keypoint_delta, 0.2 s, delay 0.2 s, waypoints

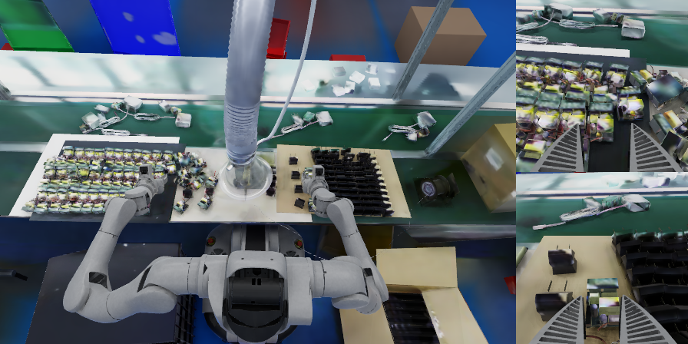R 266 1210 769, 1 64 77, 100 0 -1, 45. L -424 1179 730, -9 69 72, 99 1 11, 59. Camera 1245, 2 84 54, 100 -2 0

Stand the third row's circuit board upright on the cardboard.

R497508500507499500495499500 L496499506492502498501503496
